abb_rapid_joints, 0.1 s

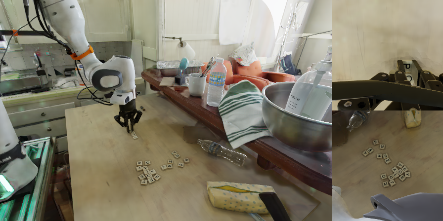R joints 23 10 -10 -148 5 159 92, 439 96 15, 0 0 -100, 100 9 0, 17. Camera 300 -608 472, 38 81 -45, 91 -42 1
MoveAbsJ [22.7,10.3,-9.7,-147.6,4.8,158.5,92.5], vmax, fine, tool0;
g_MoveTo 17.2;

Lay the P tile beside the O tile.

MoveAbsJ [22.8,10.5,-9.8,-147.0,4.3,158.1,92.9], vmax, fine, tool0;
g_MoveTo 0.0;
